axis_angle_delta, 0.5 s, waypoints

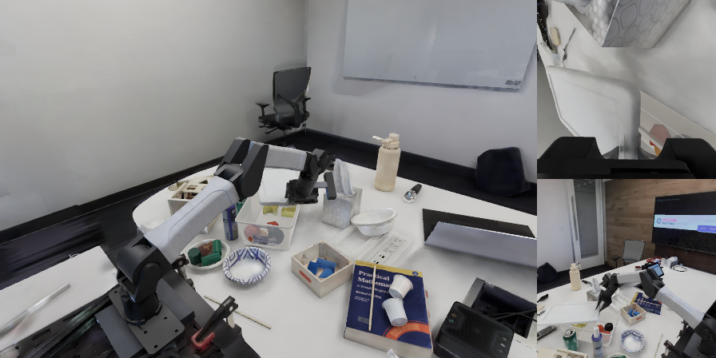R 578 124 132, 35 48 -80, -56 -58 -59, 25. Camera -105 -469 663, 63 63 -44, 69 -72 -4

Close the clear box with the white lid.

position: 0.4 0.0 3.8; rotation: -0.03 -0.99 -0.14 2.8; gripper: 1.3
